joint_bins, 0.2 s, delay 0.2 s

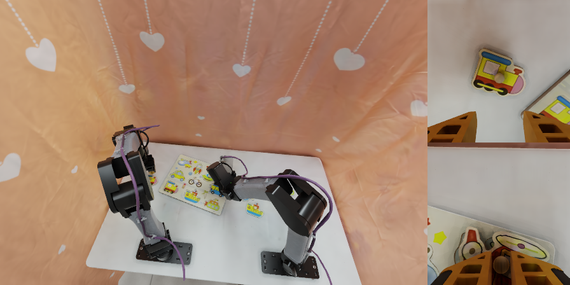R joints 49 107 52 3 33 35, 342 28 34, 75 3 -66, 4 -100 0, 11. L joints 27 101 74 -63 0 5, 281 373 76, 0 -1 -100, 38 -92 1, 33. Camera -109 62 811, 63 3 -78, 9 -100 3

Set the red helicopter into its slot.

129 129 127 130 129 129 0 128 128 128 128 128 128 92
